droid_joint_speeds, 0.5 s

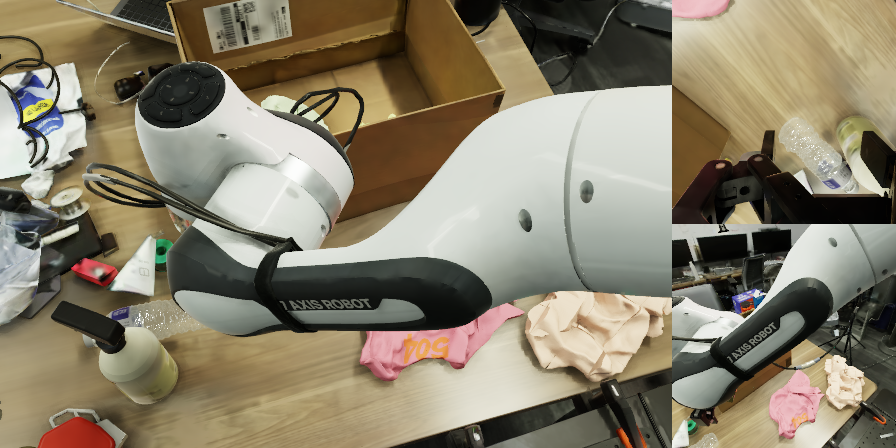R joints 19 13 26 -113 -9 127 1, 441 408 293, 3 0 -100, -73 68 -2, 62. Camera 92 371 997, 48 -12 -87, -25 -97 0

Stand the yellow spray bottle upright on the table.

[0.22, 0.33, 0.01, 0.49, -0.13, -0.21, 0.10, 0.25]
